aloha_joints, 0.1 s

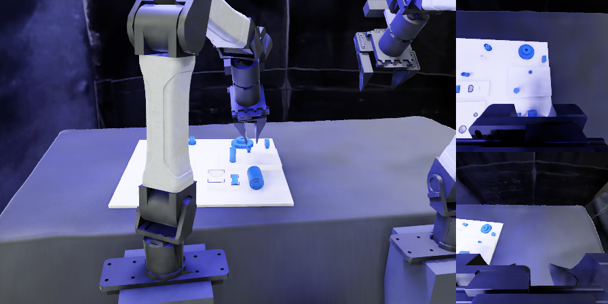R joints 0 73 71 -43 0 1, 330 -249 209, 70 0 -71, -1 -100 -1, 74. L joints -33 96 72 -38 -7 -24, 317 49 99, 46 -16 -87, -14 -98 10, 20. Camera -576 231 441, 92 -13 -38, -14 -99 0
[-0.574, 1.667, 1.260, -0.663, -0.121, -0.422, 0.28, -0.004, 1.274, 1.231, -0.748, -0.005, 0.011, 1.00]

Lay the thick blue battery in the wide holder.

[-0.628, 1.710, 1.304, -0.906, -0.123, -0.520, 0.28, -0.004, 1.274, 1.231, -0.748, -0.005, 0.011, 1.00]
